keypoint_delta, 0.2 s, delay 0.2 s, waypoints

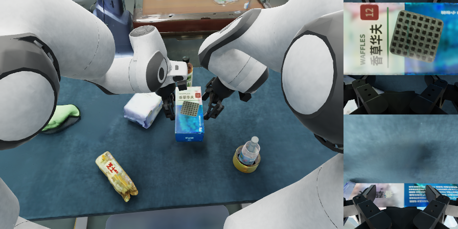R 111 636 536, -42 91 2, -3 1 -100, 85. L -2 643 539, 24 97 0, -2 1 -100, 85. Camera 799, -1 78 62, 100 1 0

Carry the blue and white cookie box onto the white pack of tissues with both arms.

R471488513504500498492497508 L494484522494499495509500494
